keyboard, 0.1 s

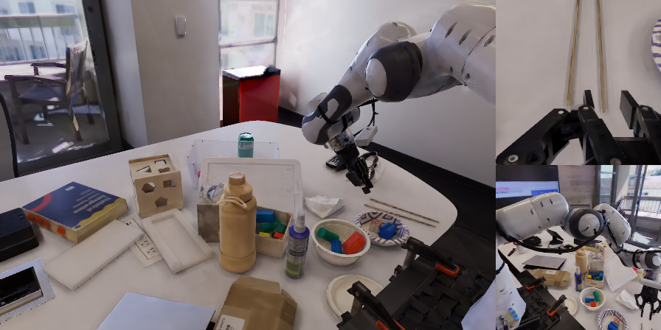R 413 584 943, 55 77 -32, -52 1 -86, 33. Camera 650, 1 48 88, 100 -3 0

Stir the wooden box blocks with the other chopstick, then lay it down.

> a1 r19 z41
